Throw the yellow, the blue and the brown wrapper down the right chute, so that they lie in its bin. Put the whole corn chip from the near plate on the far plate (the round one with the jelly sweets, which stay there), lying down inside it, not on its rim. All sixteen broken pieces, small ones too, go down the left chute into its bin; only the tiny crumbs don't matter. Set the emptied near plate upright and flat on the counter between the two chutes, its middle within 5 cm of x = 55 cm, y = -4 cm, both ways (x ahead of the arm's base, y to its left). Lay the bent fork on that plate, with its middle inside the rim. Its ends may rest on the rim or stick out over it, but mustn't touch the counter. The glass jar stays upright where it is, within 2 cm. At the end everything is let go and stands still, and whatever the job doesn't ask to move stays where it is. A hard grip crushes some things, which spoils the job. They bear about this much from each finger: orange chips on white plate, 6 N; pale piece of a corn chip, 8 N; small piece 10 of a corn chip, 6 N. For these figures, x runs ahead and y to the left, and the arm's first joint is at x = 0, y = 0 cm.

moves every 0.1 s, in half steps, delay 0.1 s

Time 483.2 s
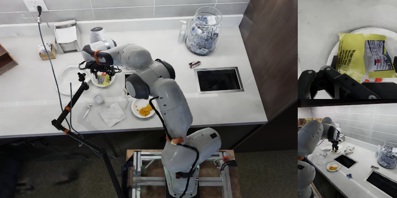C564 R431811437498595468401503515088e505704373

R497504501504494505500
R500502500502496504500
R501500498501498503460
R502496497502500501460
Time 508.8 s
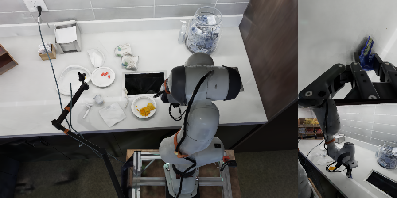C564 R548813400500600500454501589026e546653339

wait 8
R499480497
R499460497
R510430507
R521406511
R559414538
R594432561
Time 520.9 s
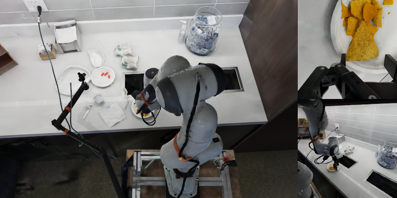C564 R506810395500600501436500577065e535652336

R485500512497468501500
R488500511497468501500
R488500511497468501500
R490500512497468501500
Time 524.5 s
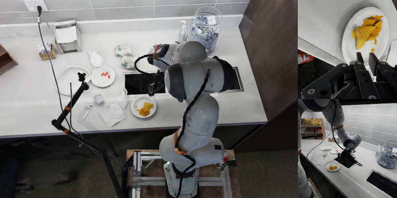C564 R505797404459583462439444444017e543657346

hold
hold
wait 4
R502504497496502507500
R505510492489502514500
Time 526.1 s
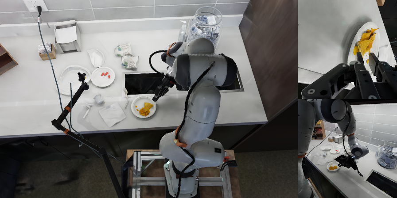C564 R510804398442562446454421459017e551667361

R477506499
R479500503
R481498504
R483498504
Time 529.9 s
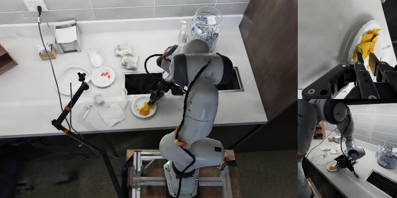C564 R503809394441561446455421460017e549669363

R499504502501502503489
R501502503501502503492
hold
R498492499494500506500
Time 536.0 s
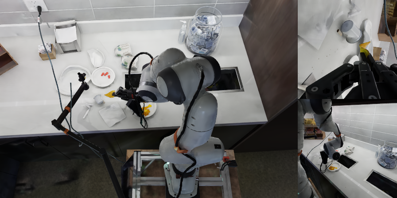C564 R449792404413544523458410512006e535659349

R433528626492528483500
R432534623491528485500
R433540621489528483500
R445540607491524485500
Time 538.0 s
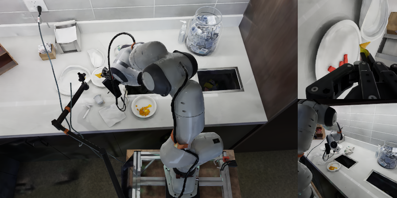C564 R430797438429557540450418528006e522674364

R497528501492500490500
R494536501492500487500
R492540502492500487500
R491538503492500490500
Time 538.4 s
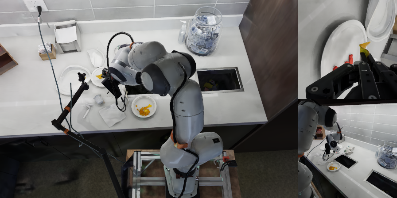C564 R430801437433563539445422530006e521676365

R492530505493500493500
R496526507493500496500
R498522506
R498518506
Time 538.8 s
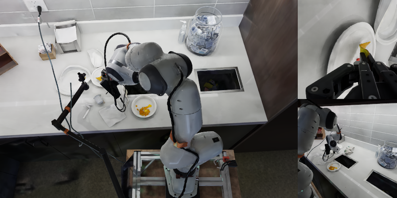C564 R429805438435566538442425531006e519679366

R498518503
R499518502
R497514501
R497508501
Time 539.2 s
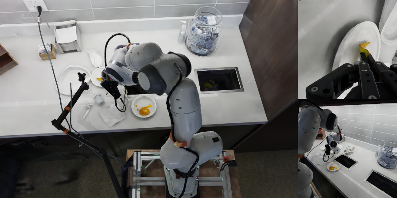C564 R430807438436567537441426532006e518681367

R496502502
R496500502
hold
R497500501499500502519
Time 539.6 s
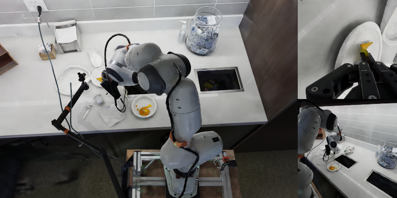C564 R430808438436567537441426532006e518682368

R497500501497500501519
R497500501497500501517
R498500499499500502508
hold
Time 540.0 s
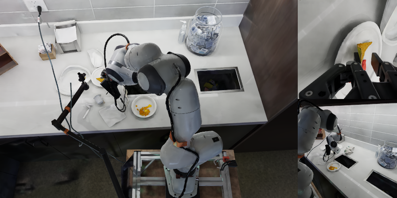C564 R429808438435567537442426533026e517682368

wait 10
R508492495
R515484491
R523472486
R530458484
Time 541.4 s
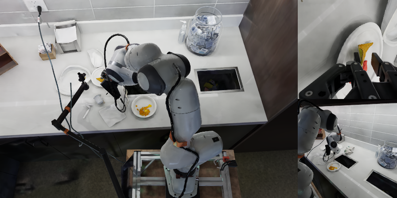C564 R430808438435567536442426533026e518681367

R535420482
R536388478
R556388465500494500500
R577400452501490498500
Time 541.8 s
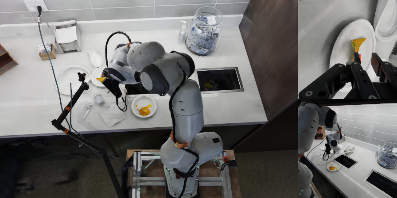C564 R433798437434566536443425533026e523674363

R622438429501482496500
R656470411501476496500
R679490394499470497500
R690498385500468500500
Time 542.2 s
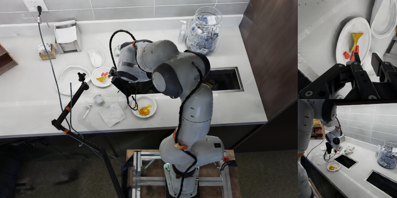C564 R451793429431567530439425526026e534664355

R690496380500466500500
R686492380501466498500
R682488382501466498500
R679486387502466497500
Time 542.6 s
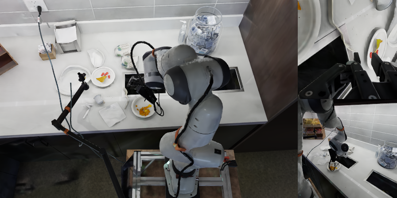C564 R480795413427566516436425515026e543656344

R678488392502466497500
R675490397504468498500
R656506415506472499500
R637522432507474500500
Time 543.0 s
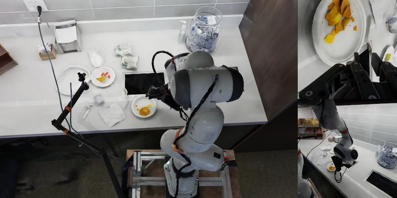C564 R503796399426567505434425508026e548652336

R593530460507482500500
R559534483507486500500
R525526498507490500500
R510516507507492500500
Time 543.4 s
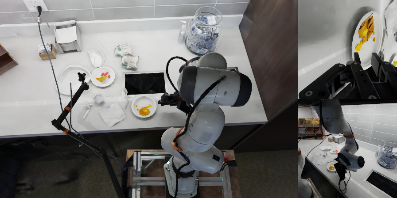C564 R518800391425567500433426504026e553652336

R506508513507492500500
R508504517508494498500
R510502518508494498500
R509502515508494498500
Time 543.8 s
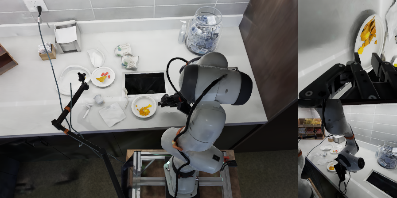C564 R518801391425566499434425503026e554653338

R508502513507496497500
R506504509
R504504505
R502504501
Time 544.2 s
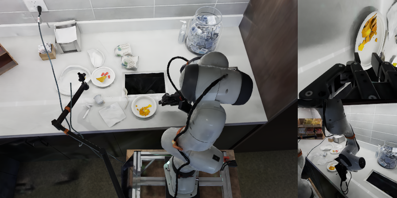C564 R519801392425566500434425500026e554653338

hold
hold
hold
hold
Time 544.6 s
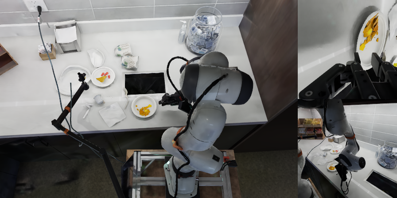C564 R519802392426567500433426499026e555654339

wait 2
R498512499500500512500
R496526499499500521500
R492536502499500531500
R487544506498500537500
R482538510499502531500
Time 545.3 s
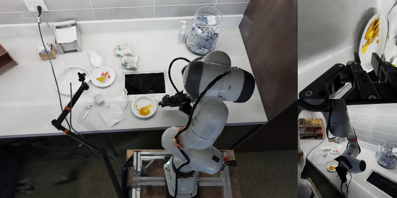C564 R519805391422562499438422499026e558656343

R477532509500502522500
R473518509500500514500
R469504511501502510500
R470500509
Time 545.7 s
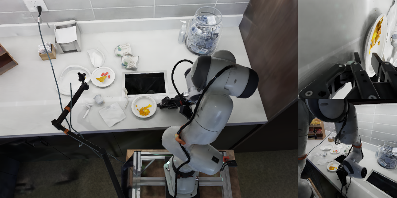C564 R516809392416554498446416499026e565662351

R465500506
R463500505
R465500503
R469502504
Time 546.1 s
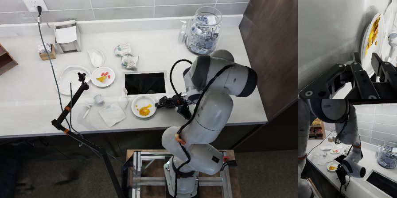C564 R513809392415553498447415500026e565663352

R475502502
R483504501
R490504501
R493504500
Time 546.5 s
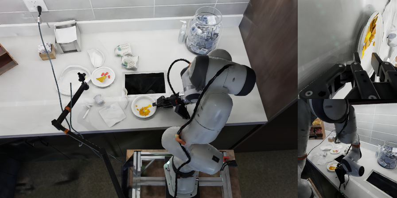C564 R510809393415553498447415500026e564663353

R493504500
R493504500
R494502498
R497502498501500498474
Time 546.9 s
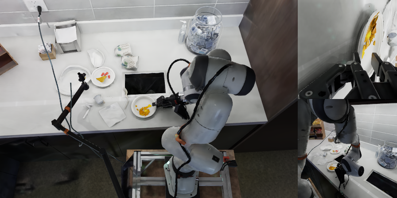C564 R509809393415553499447415500026e563663353

R501500498501500498474
R502500497500500500477
R504498498500500500486
R504498501500500500494
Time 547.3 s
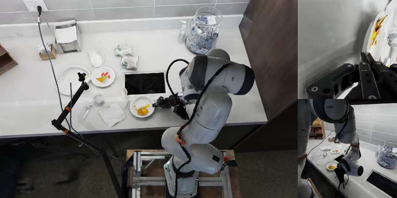C564 R508810393415553499447415499005e563663353

R504498501500500500495
R504498501500500500495
R503498499
hold
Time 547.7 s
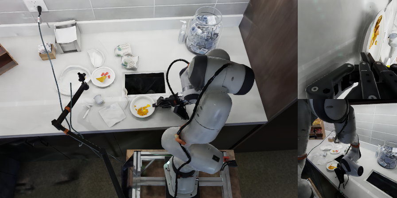C564 R509810393415553499447415500005e563663353

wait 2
R500488500
R500478500501500503495
R500464500
R497452498500500507495
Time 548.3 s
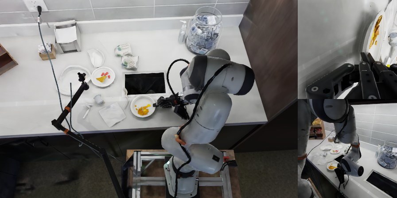C564 R509809393415553500447415499005e562662352

R496450495497498508495
R496454495497500508495
R497466493495500504495
R498476492495500504495
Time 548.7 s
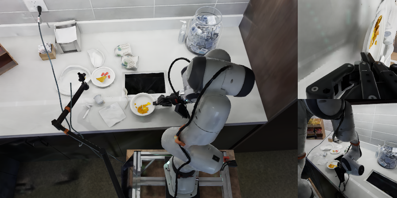C564 R509804394414551501449414497005e561660350

R498482492493500503495
R497484493493500503495
R497486493493500503495
R497486493493500503495
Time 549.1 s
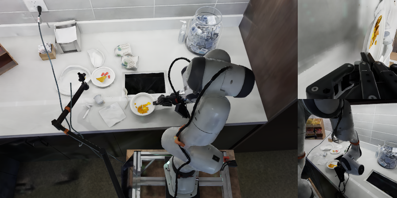C564 R509804393414551501449414498005e560660349

R499488494
R499490497
R498494499
hold
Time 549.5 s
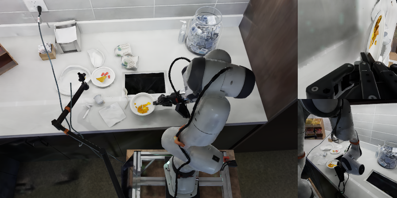C564 R509802393414550499450414500005e560659348

hold
hold
hold
hold
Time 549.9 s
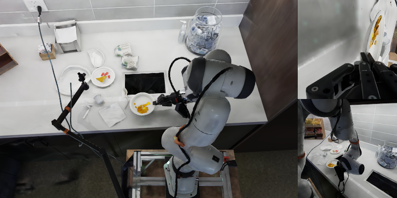C564 R509802392413550499450413500005e560659348

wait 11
R500502514494504501495
R500500526488508500495
R499496557474516500495
R496494583461522501495
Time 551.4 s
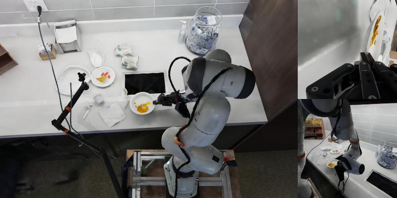C564 R509801395414550500450414506005e560659348

R492494590454524501495
R487496587451524502495
R478498562445528504495
R474496540437532505495
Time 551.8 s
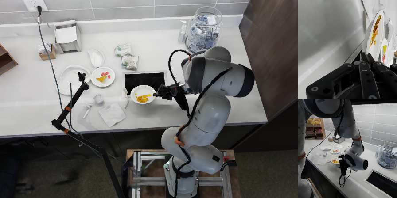C564 R509798407414551500452419533005e560660350

R473494523432536506495
R473490516429538506495
R475484517426540507495
R477480521426540507495
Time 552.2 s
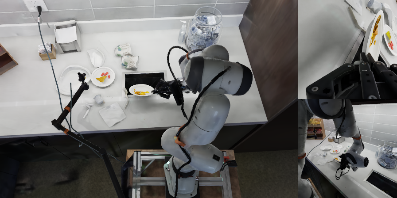C564 R506797409414550499462436567005e559661351

R480476527426542507495
R484474532426542507495
R489474536425542509495
R492474538425542509495
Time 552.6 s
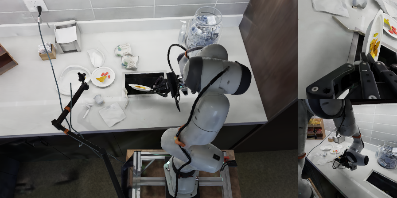C564 R504794413413548498480466592005e559661351

R494474542425540509495
R496476543426540507495
R500478543424538507495
R503482543424536507495
